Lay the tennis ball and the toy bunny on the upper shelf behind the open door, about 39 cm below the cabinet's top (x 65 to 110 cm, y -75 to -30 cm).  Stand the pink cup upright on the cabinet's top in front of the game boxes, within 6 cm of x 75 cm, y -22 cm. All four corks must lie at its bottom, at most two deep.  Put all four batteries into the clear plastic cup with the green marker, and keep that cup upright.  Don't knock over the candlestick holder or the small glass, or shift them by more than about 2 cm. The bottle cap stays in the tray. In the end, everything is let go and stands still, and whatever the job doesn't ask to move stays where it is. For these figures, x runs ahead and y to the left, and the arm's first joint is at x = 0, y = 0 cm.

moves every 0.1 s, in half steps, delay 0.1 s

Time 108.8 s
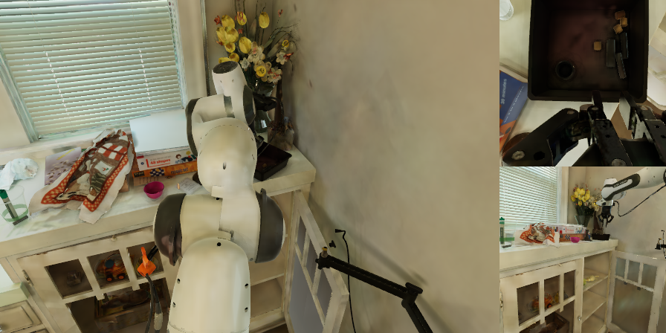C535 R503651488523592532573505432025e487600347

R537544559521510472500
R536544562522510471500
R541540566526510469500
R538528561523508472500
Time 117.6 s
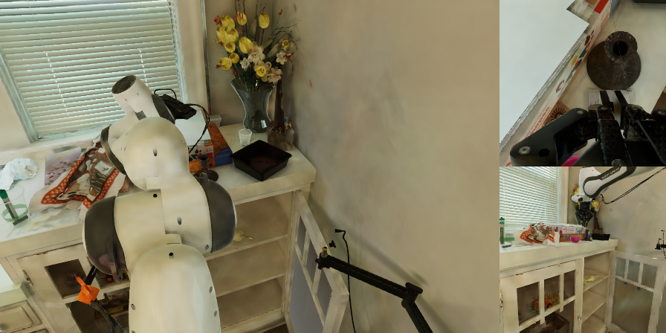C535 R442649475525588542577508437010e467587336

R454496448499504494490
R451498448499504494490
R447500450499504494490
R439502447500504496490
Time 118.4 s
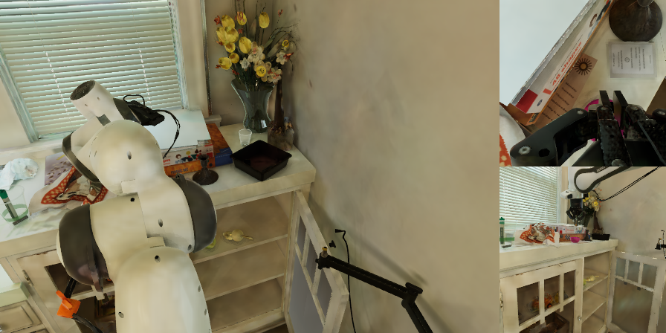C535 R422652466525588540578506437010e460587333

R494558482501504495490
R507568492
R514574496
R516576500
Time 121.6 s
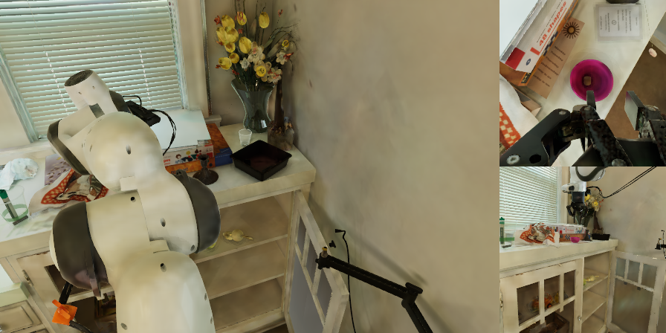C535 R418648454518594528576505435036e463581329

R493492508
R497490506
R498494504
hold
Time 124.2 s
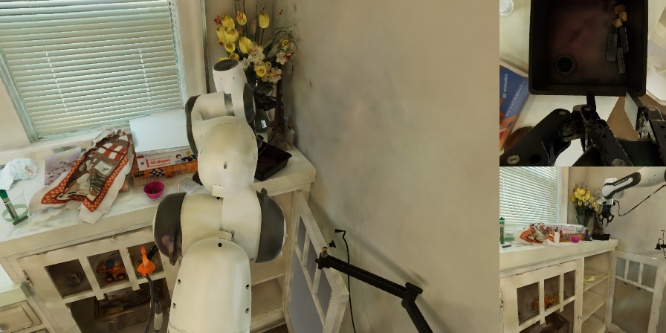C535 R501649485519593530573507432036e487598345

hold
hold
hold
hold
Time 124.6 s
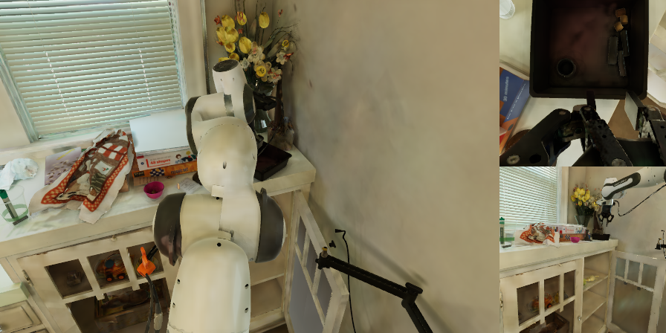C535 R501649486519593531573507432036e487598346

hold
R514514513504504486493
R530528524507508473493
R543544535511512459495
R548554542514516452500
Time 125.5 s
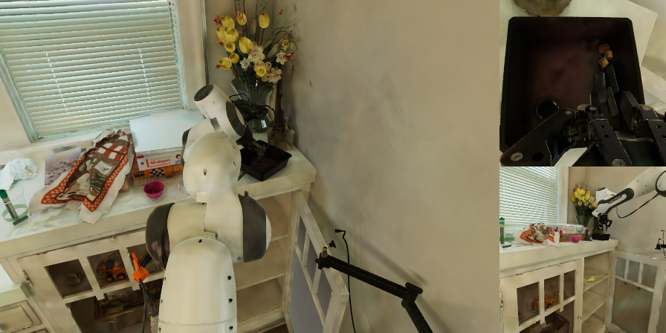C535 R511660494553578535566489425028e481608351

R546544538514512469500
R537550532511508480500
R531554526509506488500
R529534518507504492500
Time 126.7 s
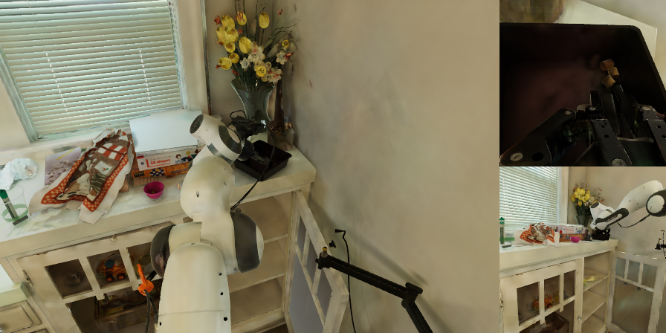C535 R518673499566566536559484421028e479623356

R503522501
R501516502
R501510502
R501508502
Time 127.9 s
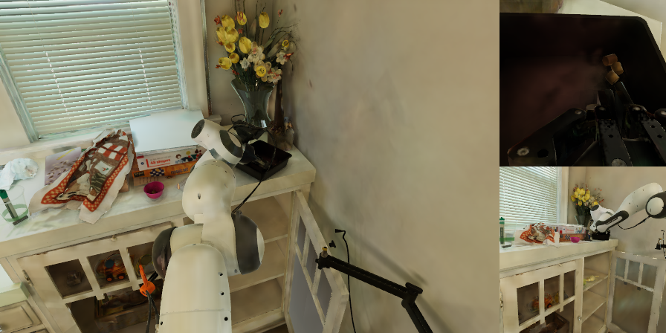C535 R519676499566566537559484421014e480625356

R501504497
R499504498
R499504498
R499504498
R499480498
R499454498
R493420492499498510490
R488388484498498520490
R478382471494496534490
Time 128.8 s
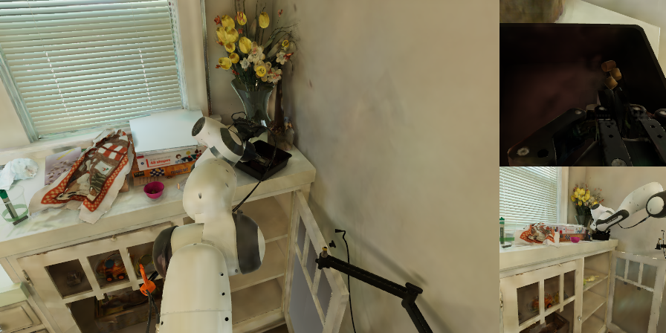C535 R519670500564567538560487421014e481622355

R474390460492496542490
R468410449490494545490
R465428444489492548490
R461440442487492549490
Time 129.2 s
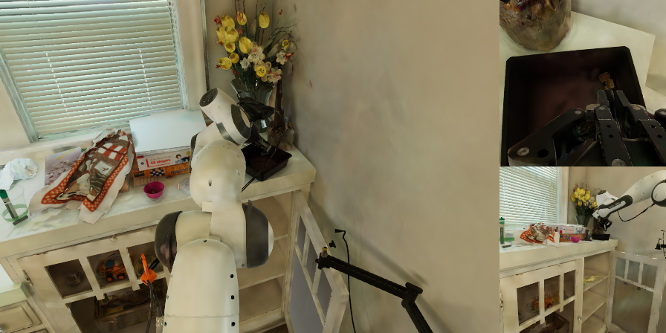C535 R516655498547579540563501422014e485611352

R461442442487492549490
R460442443487490549490
R458440444489490548490
R466456453490492534490
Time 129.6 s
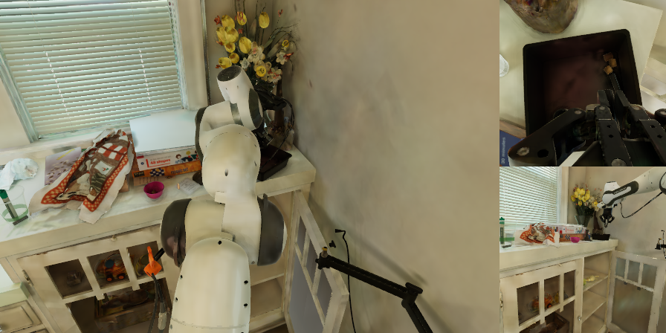C535 R512646493525589539563516424014e489603348

R474474464492492521490
R478492474492494510490
R478502478491494505490
R482502481493494504490
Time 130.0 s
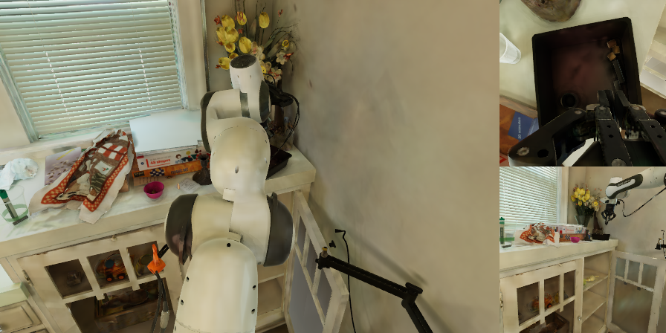C535 R511643491518591538562520424014e491600346

R484498481493496504490
R490494483494496501490
R494492485
R497492490
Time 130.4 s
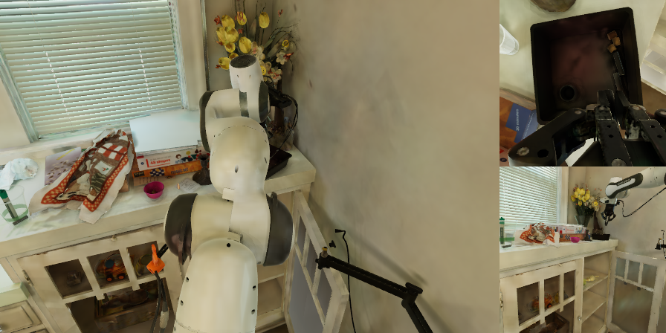C535 R509644489516592536564519425014e491599346

R498496497
hold
R499504503
R502504503
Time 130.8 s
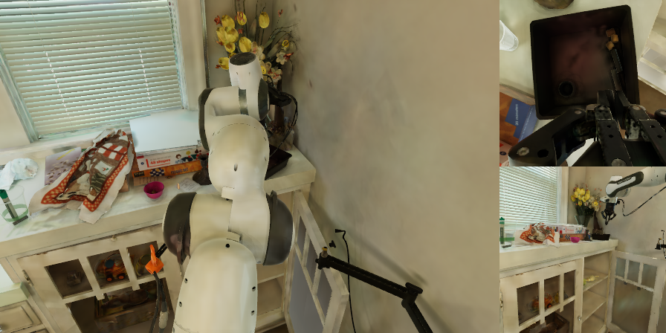C535 R509643488515592536564518425014e491598345

R502502503
R502500503
R502500503
R502500503
R502500503
R502500503
R502500503
R502500503
R500500504
R500500504
R500500504
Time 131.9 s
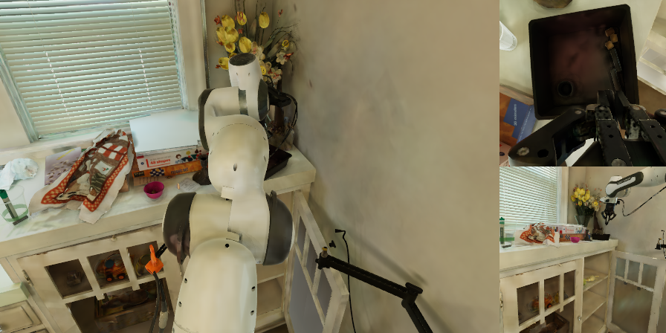C535 R509643488516592535564518425014e490598346

R500500504
R488500507504502502490e497500499
R452500509504504507490e487500501
R396500517505506513490e470500504
R330500518508510521490e452502505
R269498517508512530490e433502504
R219496507507516535490e419504504
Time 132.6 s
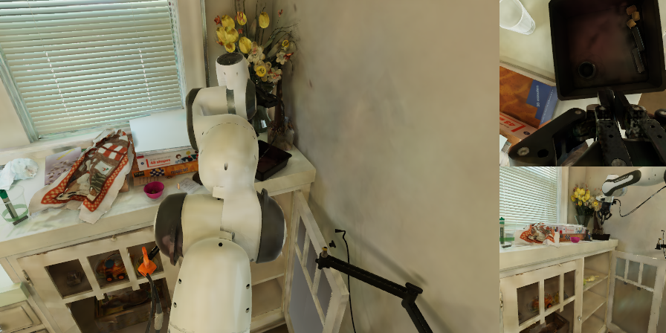C535 R488643490509592537560525424014e485598346

R295498502504514527490e440504500
R276496489502516531490e434504499
R244494474501520537490e427506494
R184490451497522546490e410506488
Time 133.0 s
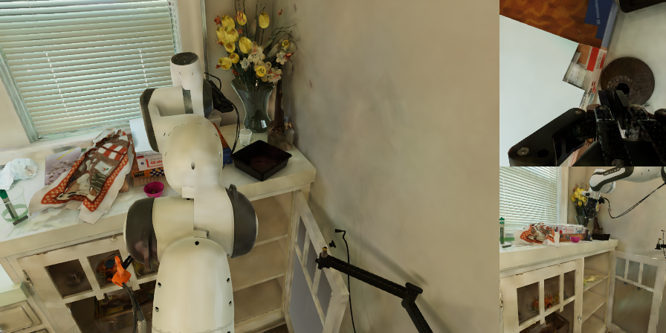C535 R449643487496593538550534421014e473598345

R256492459497516534490e429508490
R238490436493518536490e422508485
R228488416488522539490e419510480
R300492436490518531490e441510486
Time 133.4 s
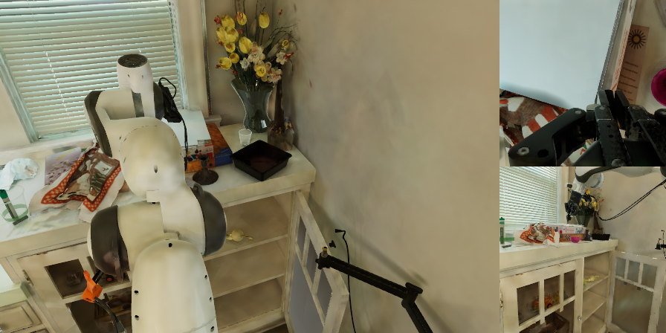C535 R404641476480592534537540416013e461598342

R272490411486518531490e431510480
R256488388482518533490e427512473
R233484360478520538490e420512466
R304488394484516528490e441510474
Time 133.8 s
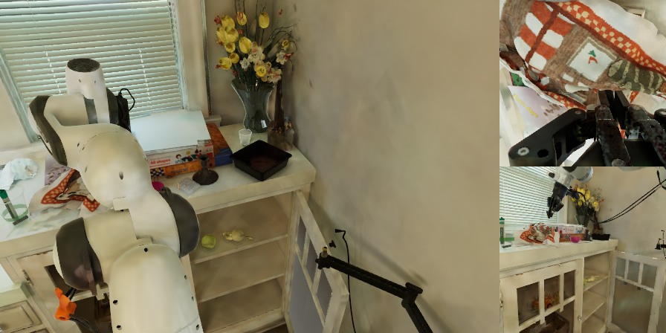C535 R366640458467590528524536410013e450598338

R320488390482514524490e444510472
R341488391479516524490e450510474
R347488388478516522490e452512473
R367488399481514518490e455512475
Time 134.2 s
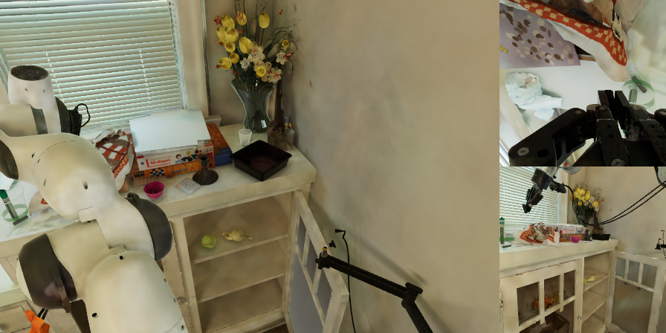C535 R338638438458589520515529405013e441599333

R406492430486510513490e468510484
R452496470493508508490e483510494
R484498500497506506490
R499500514499506505490
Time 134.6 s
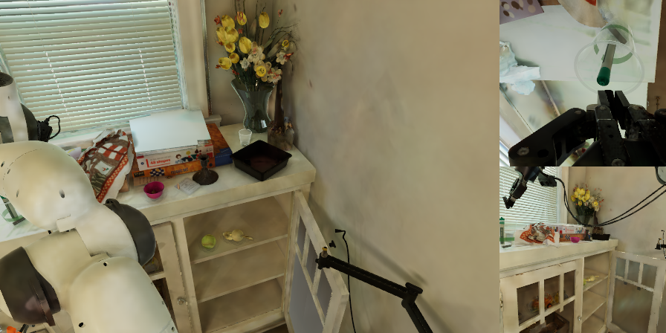C535 R326637427455588517512524404013e437599330

R501500513
R500500512
R498500508
R499502505
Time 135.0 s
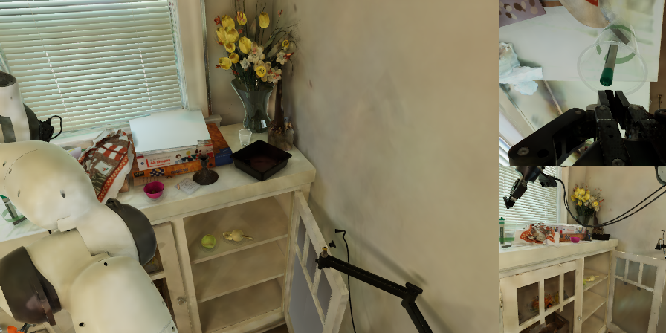C535 R327637428454587517510524403013e437599330

R498500504
hold
hold
hold
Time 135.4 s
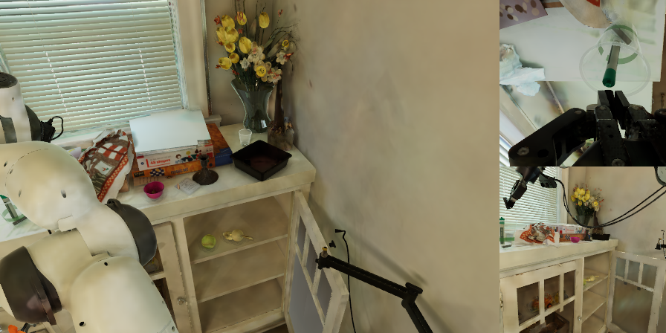C535 R327637429454587518509524403013e437600330

hold
R500516507500502500490
R499536514
R501554513
R502566511
R502570503
R504566495
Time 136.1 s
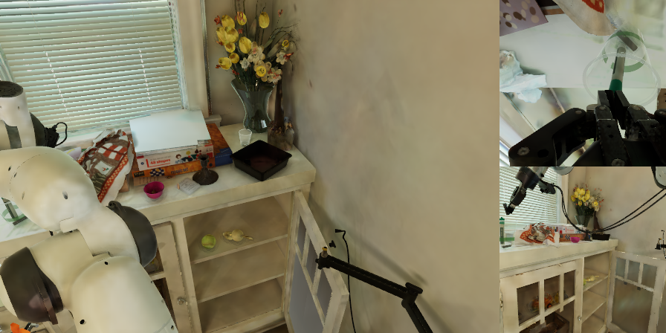C535 R326645432454587519507524403013e437601331

R507556492
R507546489
R509530488
R509516488
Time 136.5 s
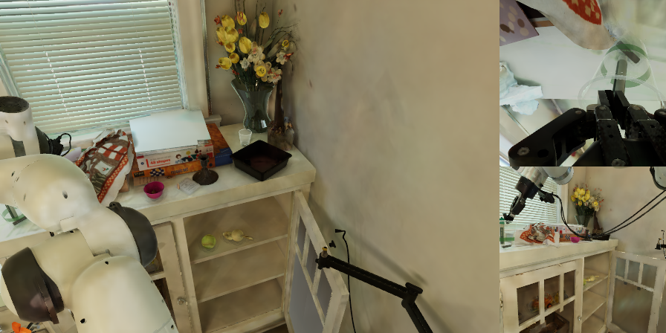C535 R325653432454587519505524403013e437602332

R510506489501496497514
R510502489501496497508
R510500489501496497508
R510500489
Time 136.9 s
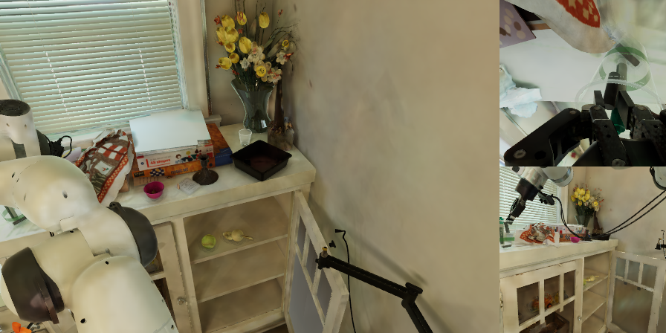C535 R325653432454587519505524403020e437602332

R510502489
R510502489
R509500492
R506500494
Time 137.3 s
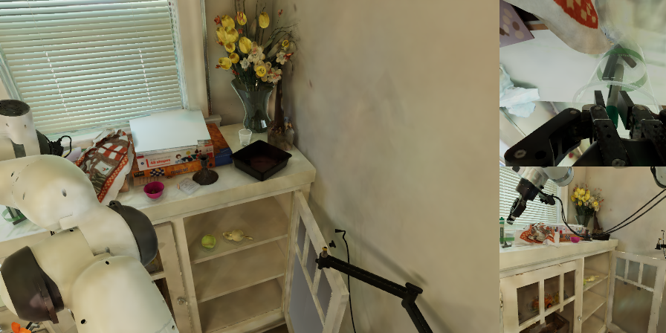C535 R326653431454587518507524403021e437600331

R503500498
hold
R498476501
R497450502
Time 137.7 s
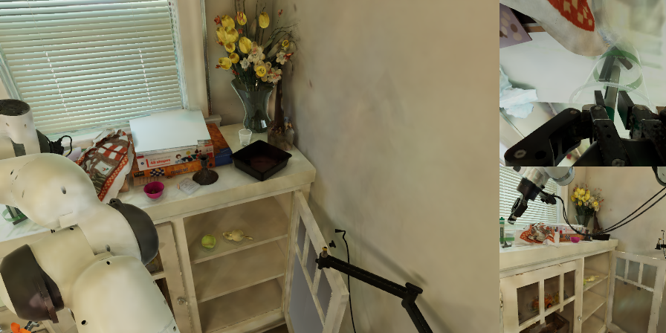C535 R327653431455587518507524403021e438599330

R507412500500500500515
R520386498500500500515
R543372491499500498512
R563370489
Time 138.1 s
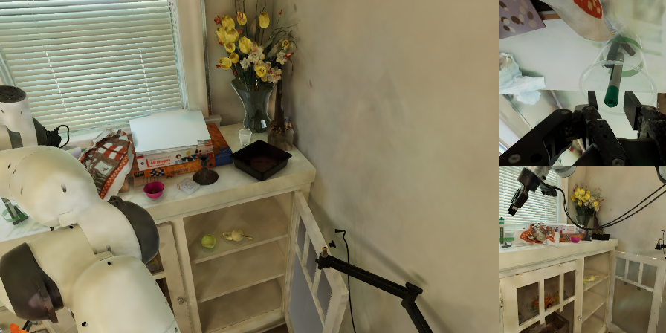C535 R329639431453586520507526404036e440595329

R553410488
R535454489495500496500
R515492489495500496500
R502514492495500496500
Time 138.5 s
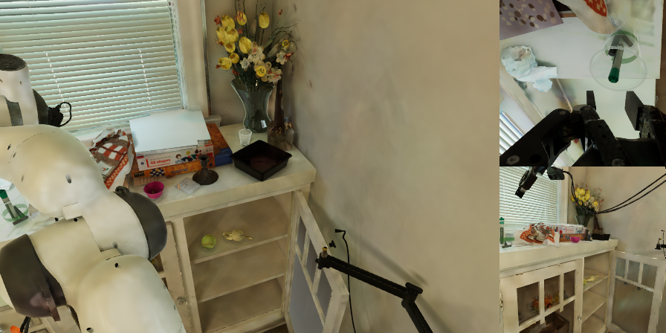C535 R335626430453586521507527404036e443590327

R499516494495500496500
R500510496
R499504498
hold
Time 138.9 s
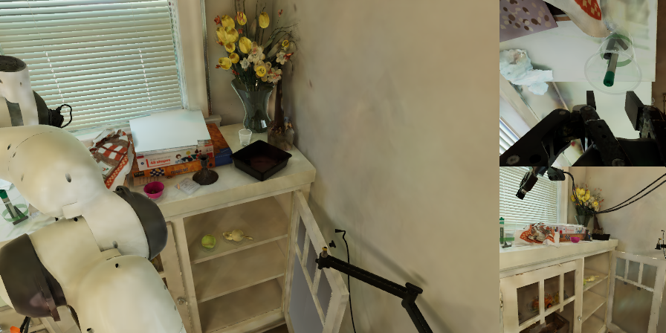C535 R336628429454587519508525403036e443590327

R495498503
R496496505
R494496506
R495498507
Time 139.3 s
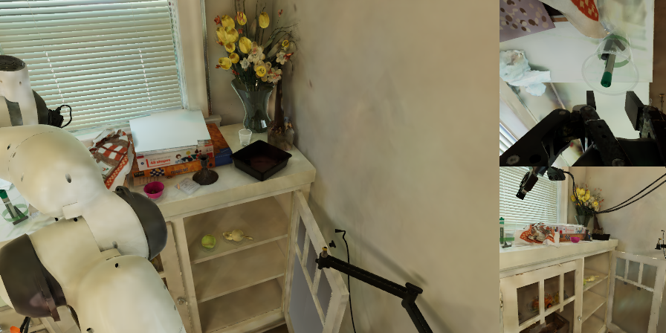C535 R336628429455587518508524403036e443590327

R497500506
R499502505
hold
hold
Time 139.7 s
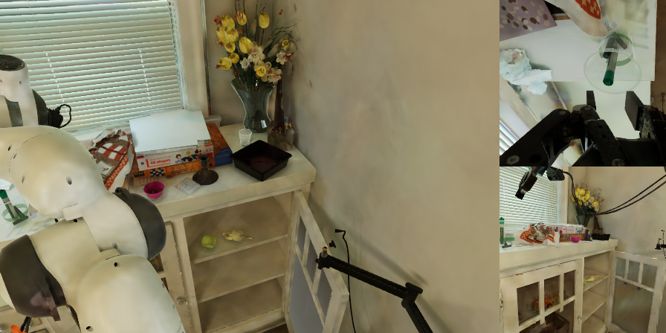C535 R335628429454587518508524403036e443591328

hold
hold
hold
hold
hold
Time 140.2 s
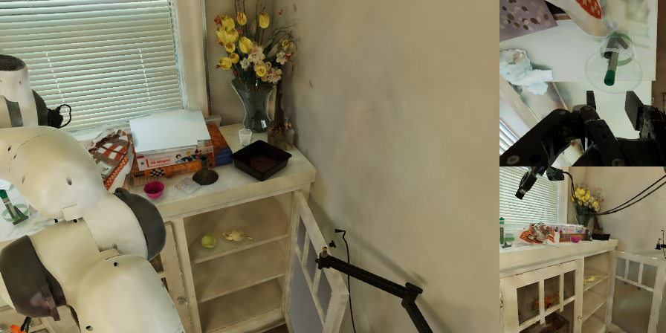C535 R335628430454587519507525403036e443591328

R510502506e504496500
R535506528504496495500e511498507
R573514562510492489500e521500516
R619522597518486483500e534504526
R664530631524482477500e547506537
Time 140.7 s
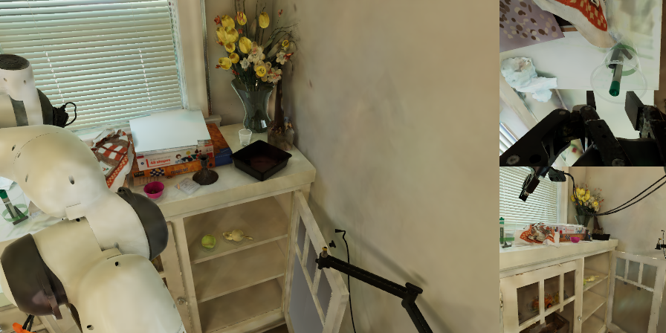C535 R343629436459588522509528404036e445592330

R706538651527478470500e558510545
R742544660525472464500e567514547
R675534609517476474500e548510535
R692534603515474470500e552512534
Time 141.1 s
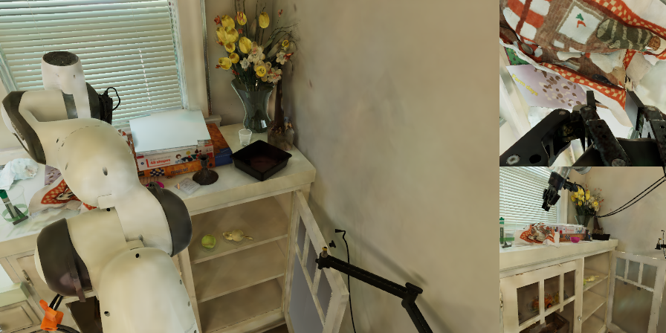C535 R377635460472591530522537410036e453593335

R723534604516470463500e560514535
R778538615517466453500e573516538
R714530586510474466500e559514530
R733530577508474465500e564516530
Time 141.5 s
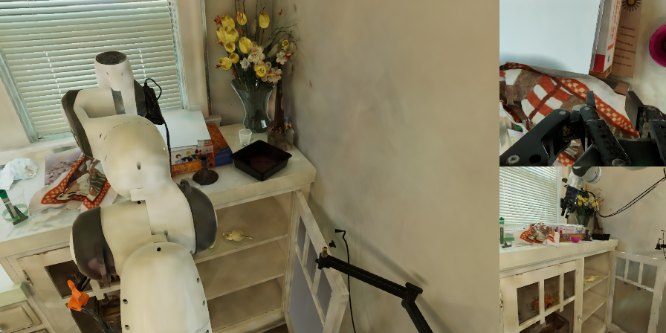C535 R415640476487593535540537416036e463594340

R746532565503470461500e567518528
R783532557499466454500e578520526
R709524540498474469500e559516521
R708522531496474470500e561516518
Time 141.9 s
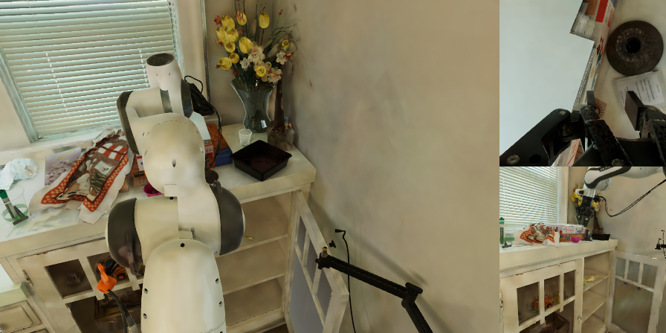C535 R455645484504594535556527421036e473596344

R703522518494472469500e559514514
R711520509491472468500e562514510
R701520503490474471500e561514509
R664516499490478478500e550512506
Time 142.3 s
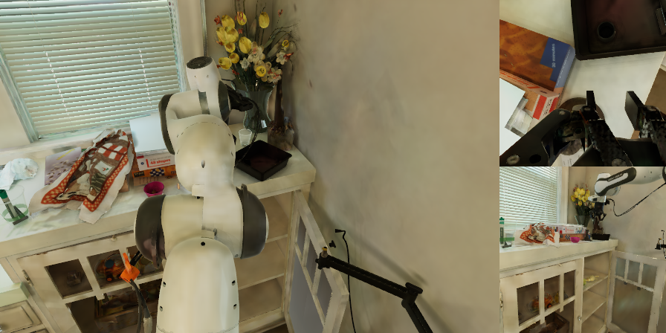C535 R488647486517593532567513427036e482598346

R603512498492482486500e533510504
R544508500494486494500e515506503
R506504503499488498500
R490502503500490500500
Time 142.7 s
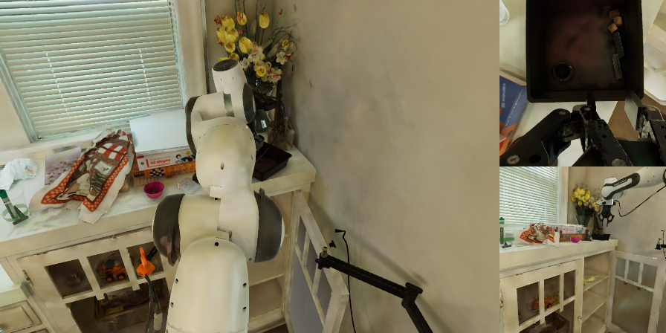C535 R502649485521593530570507429036e487599346

R490502503500492500500
R492502502500492500500
R495502503500492500500
R495502503501494502500
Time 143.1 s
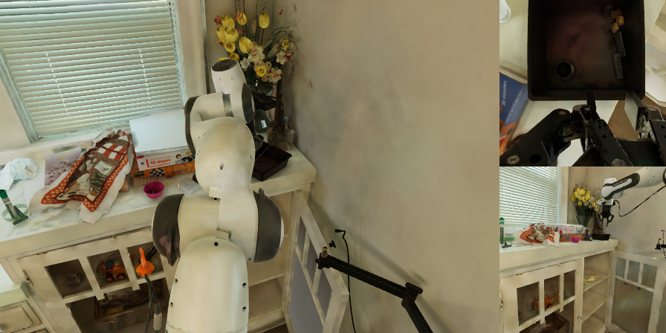C535 R502649486521593530572506430036e487599346

R497502502
R497502502
R497502502
R497502502
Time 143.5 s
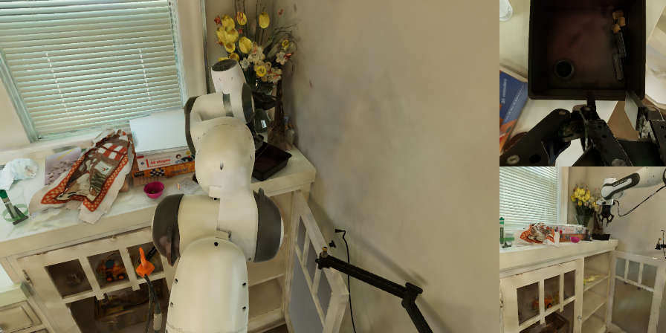C535 R502649486521593530573506432036e487599346

R497502499
hold
hold
hold
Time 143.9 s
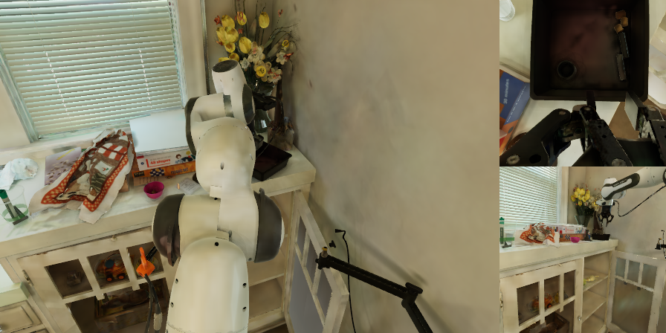C535 R501649486520593531573507432036e487599346

R498498497
R498496497
R498496497
R501498497
R501498497
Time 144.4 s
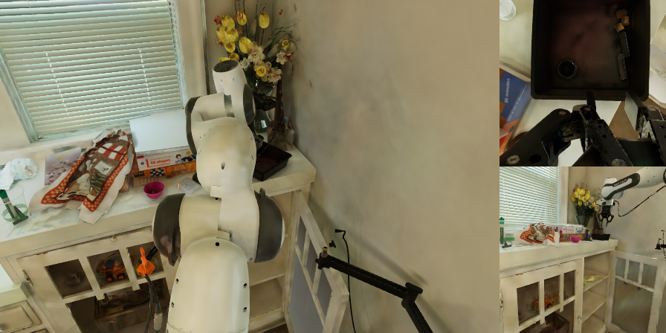C535 R501649486519593531573508432036e487598346

hold
hold
hold
R522510506500500496536
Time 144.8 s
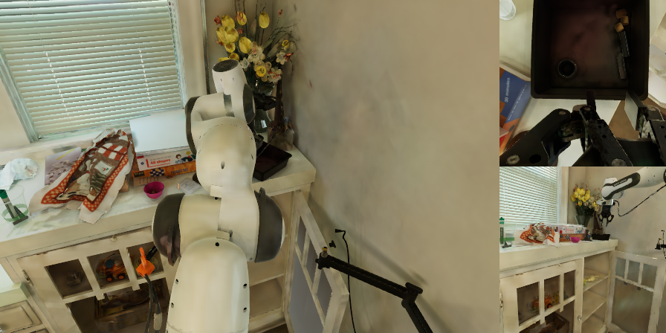C535 R501649486519593531573508432036e487598346

R544518511502500492536
R570526521505500488533
R587534530507502484524
R584534532507502484515
